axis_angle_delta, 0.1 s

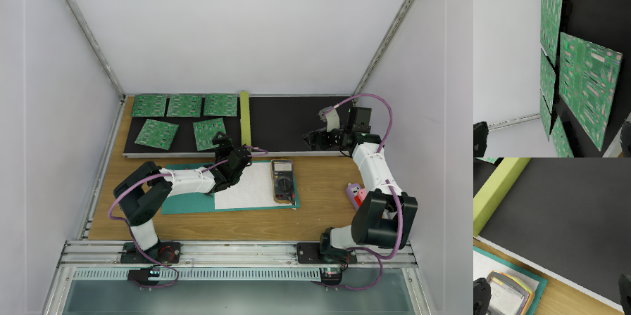R 380 -274 198, 62 43 -66, 46 -88 -14, 89. L 368 66 147, 93 21 -31, -30 -8 -95, 89. Camera -164 7 950, 51 0 -86, 0 -100 0

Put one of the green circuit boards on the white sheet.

right position: 0.0 0.0 0.0
left position: 1.5 0.8 -2.2; rotation: -0.81 -0.03 -0.58 1.5
